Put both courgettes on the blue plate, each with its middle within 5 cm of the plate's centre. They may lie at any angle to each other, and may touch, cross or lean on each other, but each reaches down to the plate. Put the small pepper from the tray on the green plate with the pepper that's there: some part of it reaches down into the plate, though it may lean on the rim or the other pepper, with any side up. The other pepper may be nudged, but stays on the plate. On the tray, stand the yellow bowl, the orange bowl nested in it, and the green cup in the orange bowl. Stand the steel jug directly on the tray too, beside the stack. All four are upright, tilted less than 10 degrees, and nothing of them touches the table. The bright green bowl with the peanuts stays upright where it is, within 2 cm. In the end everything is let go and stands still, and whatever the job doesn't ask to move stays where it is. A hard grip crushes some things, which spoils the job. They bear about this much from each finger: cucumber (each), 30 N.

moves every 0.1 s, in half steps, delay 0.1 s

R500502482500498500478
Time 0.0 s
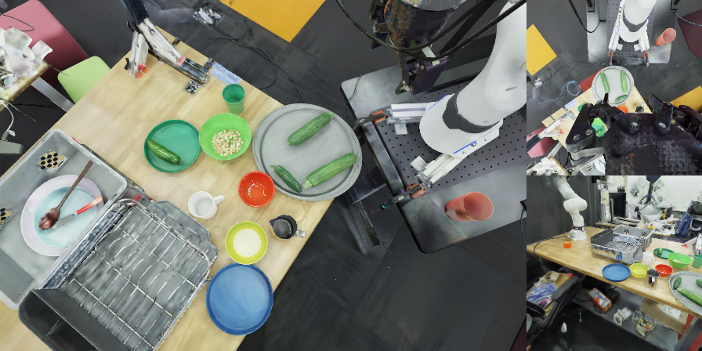C574 R555604324516598508533502406088e661530348

R501506462500498500478
R500548456500496500480
R500588456500496498491
R500634468498494498500
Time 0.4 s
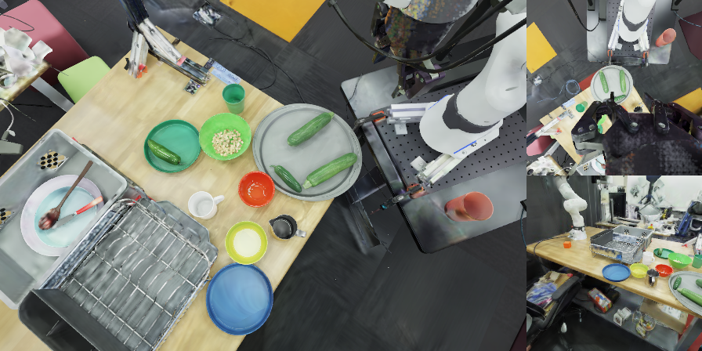C574 R555606320516598509536502407066e660529348

R501664476498494496500
R502678484498494496500
R504680485498492498500
R503680490498490498500
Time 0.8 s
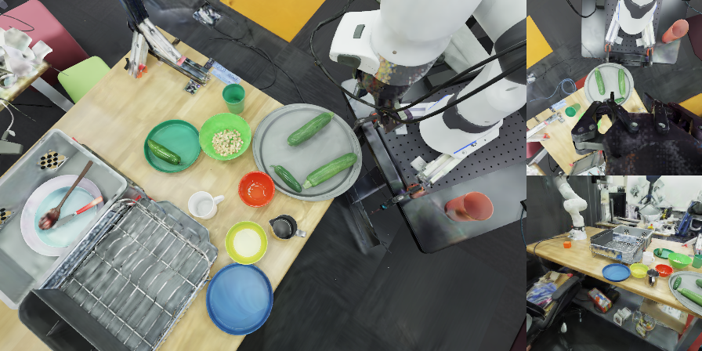C574 R555632317517598510540502408066e653527345

R501678492498490498500
R499678496498488498500
R498678498499488496500
R498680500499488496500
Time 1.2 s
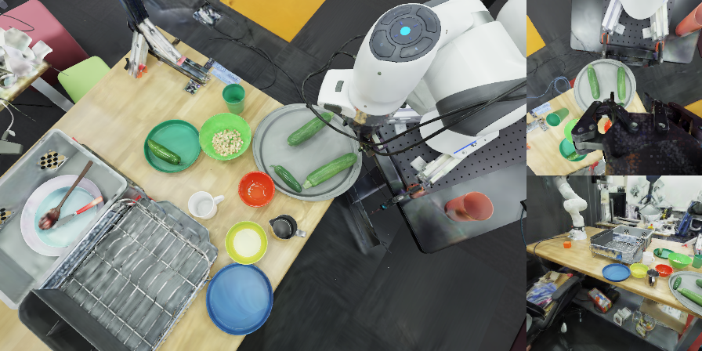C574 R556659315517598509544501410066e638525340

R496682502501488496500
R494672503501488496500
R493660505502490498500
R490628503502492498500
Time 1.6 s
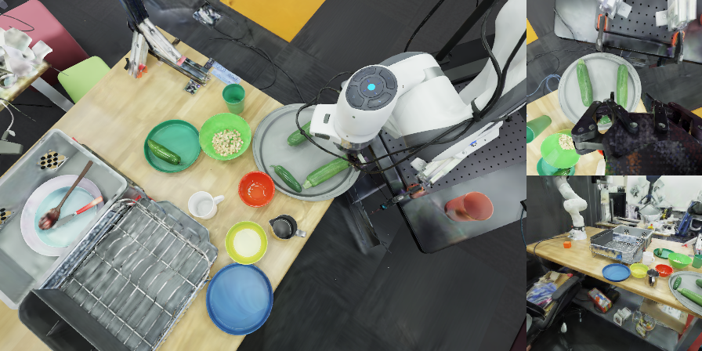C574 R557684315518598509548499412066e616527333

R488600503502494498500
R484560502
R480530503
R482510502
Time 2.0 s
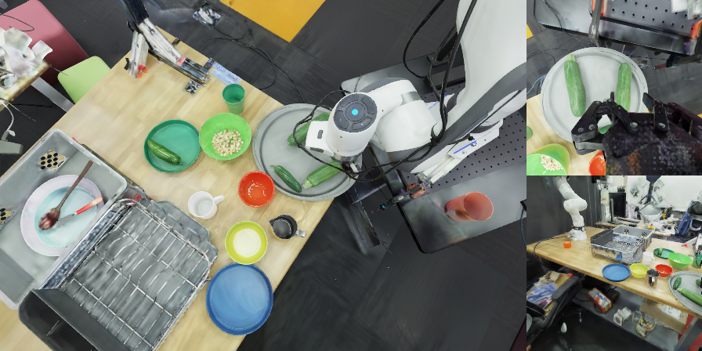C574 R557696315520598510549499413066e602532328

R484500502
R486498504
R490498503
R492498503
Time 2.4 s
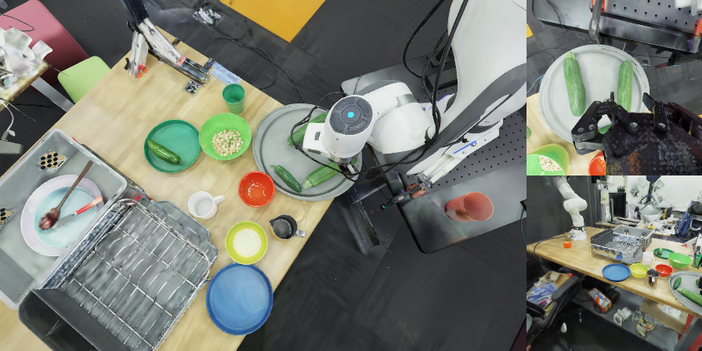C574 R556696315519598510550499413066e600532327

R496498502
hold
hold
hold
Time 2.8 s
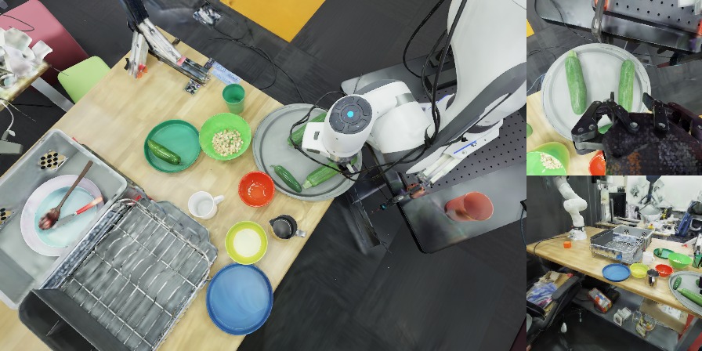C574 R555696315518598510550500414066e599533327

R500512498
R498526496
R499548496500502500500
R499566496
R500578498
R500584498
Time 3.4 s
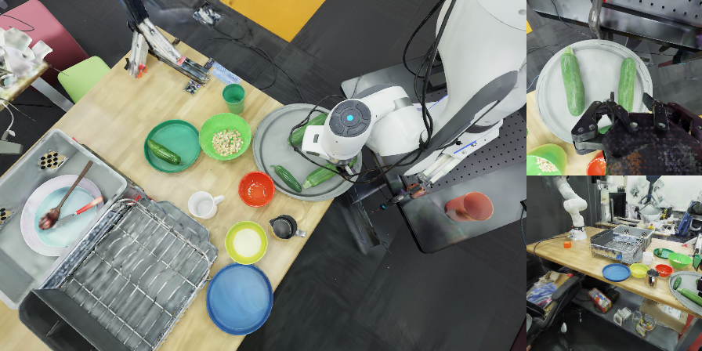C574 R555701315518598510551500414066e596535325

R500574500
R502562500
R500540498502506500484
R500524498502506500484
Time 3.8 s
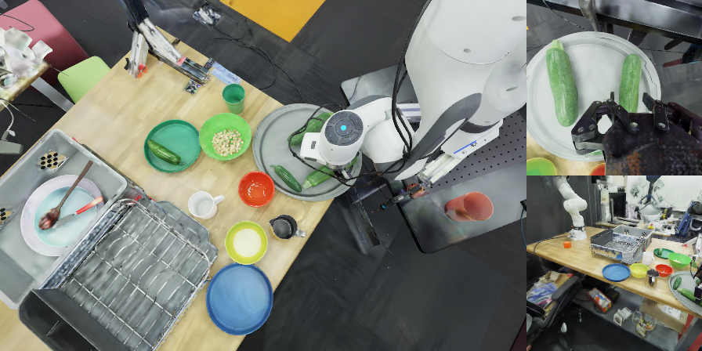C574 R556711315518598510551499414065e587541322

R499510496502506500486
R499504496
hold
hold
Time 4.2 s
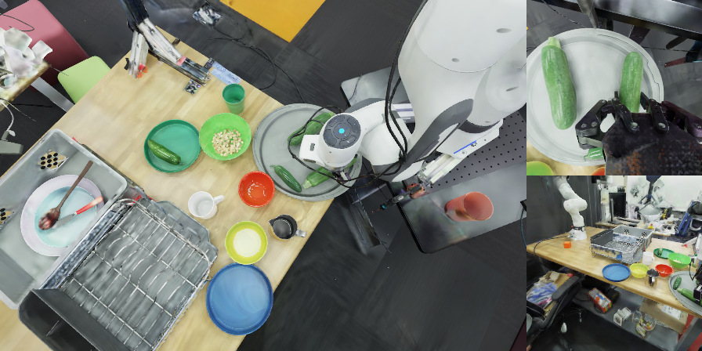C574 R556712315518598510551500414050e585543321

hold
hold
hold
hold
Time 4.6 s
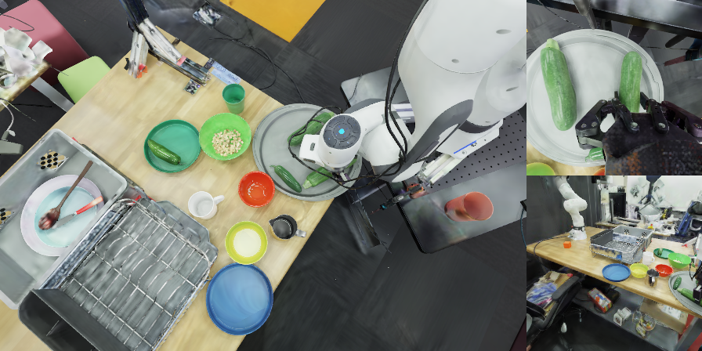C574 R556713315518598510549500413050e585543321

hold
hold
R500500500500498500494
R500500500500498500494
hold
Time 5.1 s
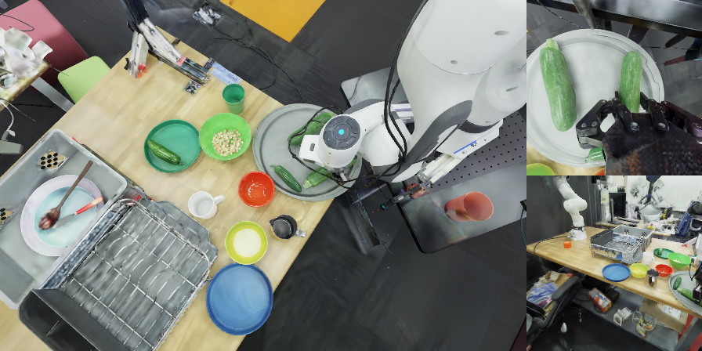C574 R556713315518598510549500413044e585543321

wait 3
R500484500
R500470502
R500444502
R500418502
R502408502
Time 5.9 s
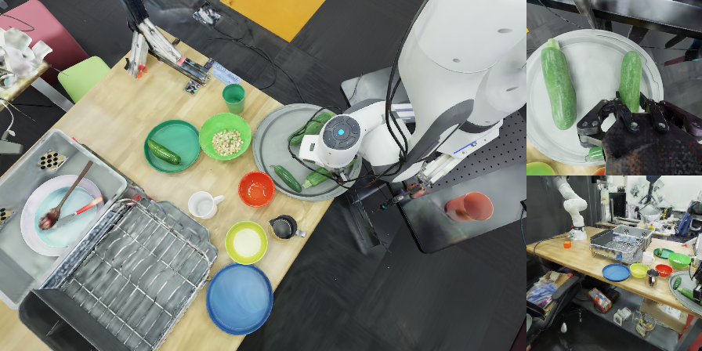C574 R555711315519598511549500413044e586542321

R506408501
R512428502
R517450504
R517468504
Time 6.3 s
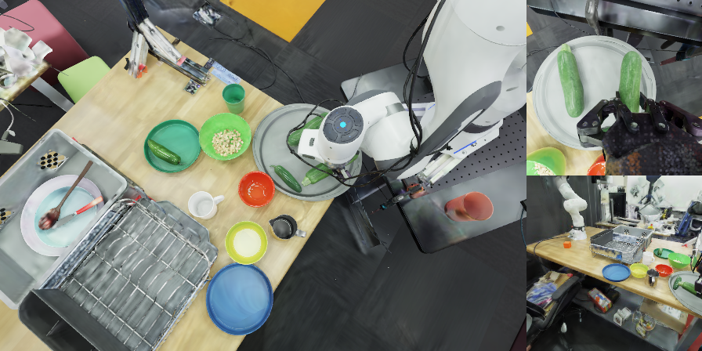C574 R554702315518598511549501413044e594536324

R515478504
R512482502
R508482503
R504484501
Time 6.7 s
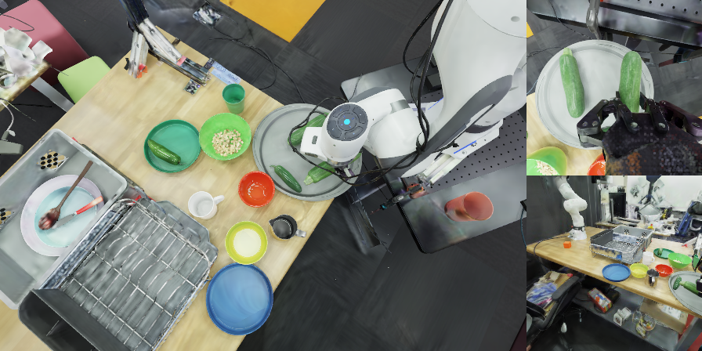C574 R555700315519598511549501413044e596535325

R502490500
R500494500
hold
hold
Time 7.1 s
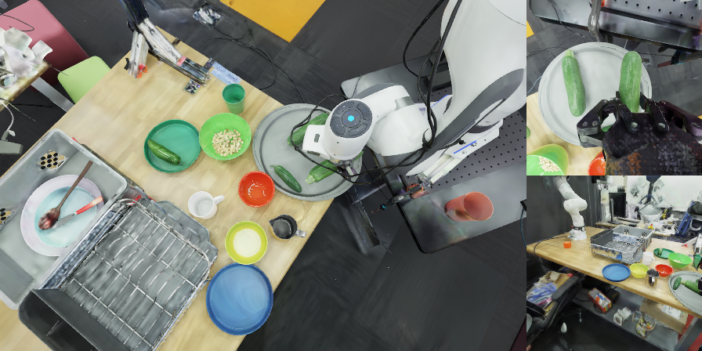C574 R556698315518598511549500413044e598534326

R498504500
R498504500
R498504500
R498504500
R498504500
R498504500
R500504500
R500504498
R500504498
R500504498
R500504498
R498504498
R498502496
R496502497
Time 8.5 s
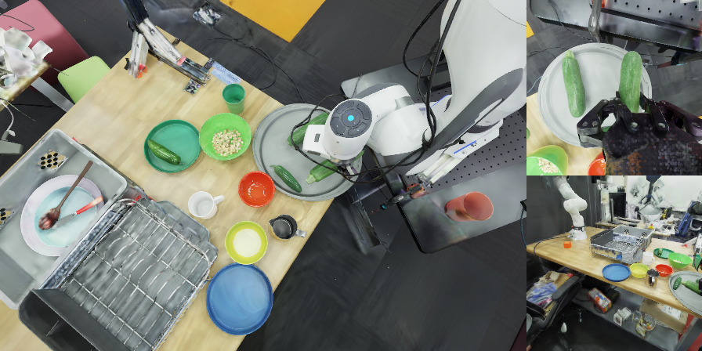C574 R556699315519598511550500413044e598534326

R496502497
hold
hold
hold
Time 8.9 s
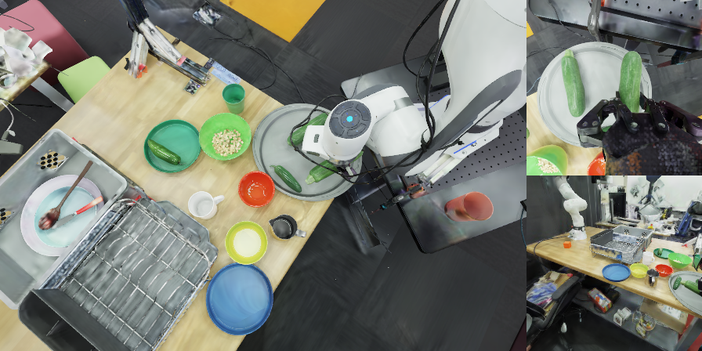C574 R556699315519598511549500413044e598534326

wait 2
R498480498498492500500
R495460495498482500500
R478432473496464501500
R466408452496448501500
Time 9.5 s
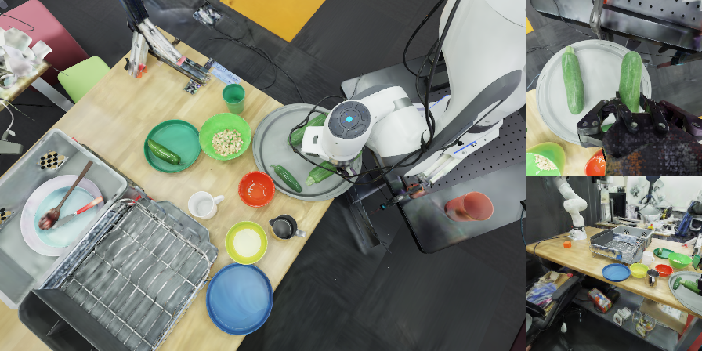C574 R555698314518598511554499416044e598533326

R441406419494432501500
R424416395494422501500
R412442376496416501500
R407468369496414501500
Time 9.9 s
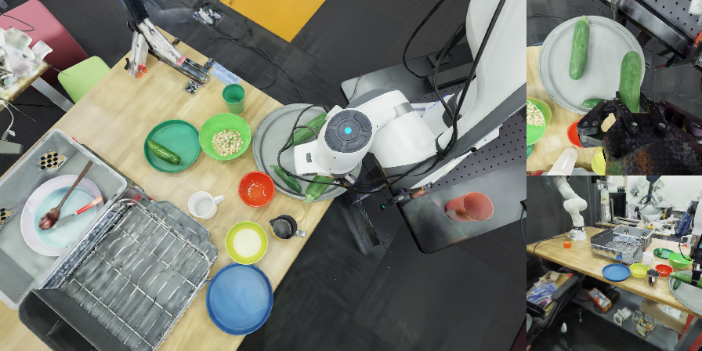C574 R546687302513598511578496438044e604531326

R400488365498414500500
R397504368500412500500
R391514369500412498500
R388516367500412498500
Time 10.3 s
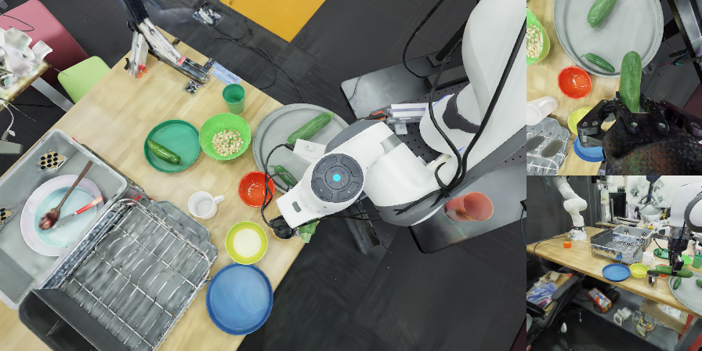C574 R532682280507599511597496477044e599535320

R384516366500412500500
R384514364500412500500
R384514362500412502500
R383514360500412502500
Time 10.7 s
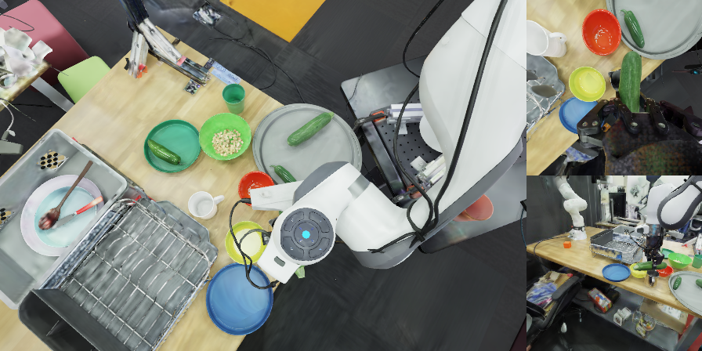C574 R516683257501600508596496527044e586545313

R383526360500412502500
R383540360500412502500
R391576373500412502500
R401608384501412504500
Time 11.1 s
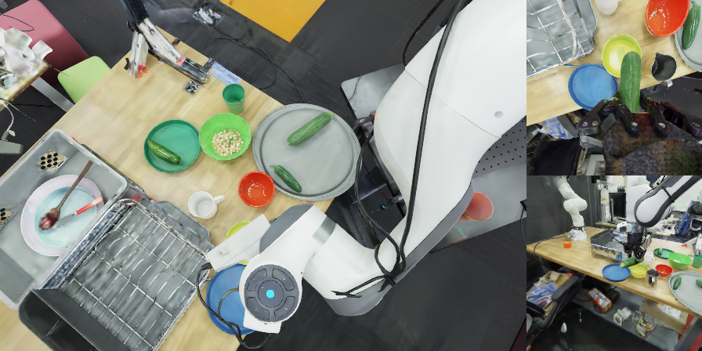C574 R501685237497600504575499566044e576559307

R425632419501430504500
R447644444502446504500
R466622468502468504500
R473596479502480504500
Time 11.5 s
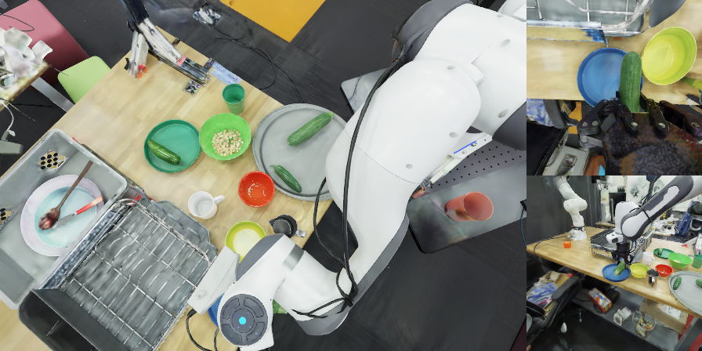C574 R494703228498600502552499585044e568576301

R482554484503490506500
R488524487503492508500
R491506489503494508500
R495504491503494508500
